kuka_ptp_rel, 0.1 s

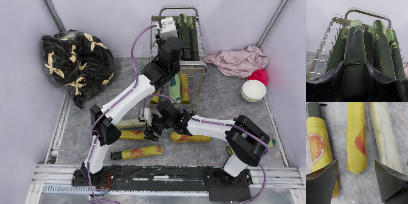R joints 51 93 51 4 -28 -20, 203 64 92, 5 83 -55, 100 -7 -1, 66. L joints -49 122 132 -12 -51 -15, 476 -47 408, 100 3 -2, 4 -97 25, 34. Camera -158 12 962, 51 2 -86, 0 -100 -2

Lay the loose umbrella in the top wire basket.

R: GRIP(65.9)
L: PTP_REL {A1 0.09, A2 -0.15, A3 -0.19, A4 -0.18, A5 0.31, A6 0.36}
L: GRIP(50.5)
